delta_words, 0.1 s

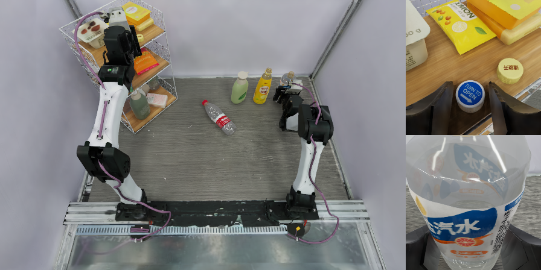R 407 886 775, 10 0 100, 100 0 -10, 58. L -283 528 689, -23 14 96, 97 0 23, 42. Camera 959, -1 87 50, 100 1 0

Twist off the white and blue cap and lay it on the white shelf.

R left 1 down 3 near 2 tipnear 1 open 11 L right 1 up 1 near 8 tipnear 1 close 1
